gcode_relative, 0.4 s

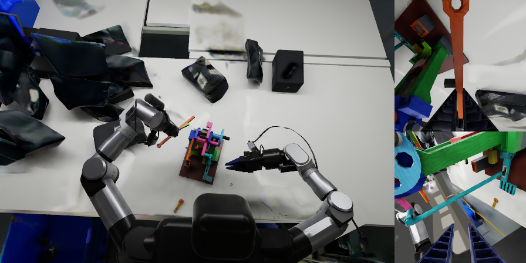R 335 -100 208, -4 94 -33, -34 -32 -88, 24. L 496 146 217, 11 -32 -94, 71 69 -15, 11. Camera 55 48 1298, 38 0 -93, 4 -100 2

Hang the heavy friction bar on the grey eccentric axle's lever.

T1 G91 G1 X11.0 Y2.7 Z57.0 A2.1 B-2.5 C1.3 S25.2
T2 G91 G1 X-27.6 Y-28.9 Z91.6 A-4.5 B-1.2 C0.0 S0.0
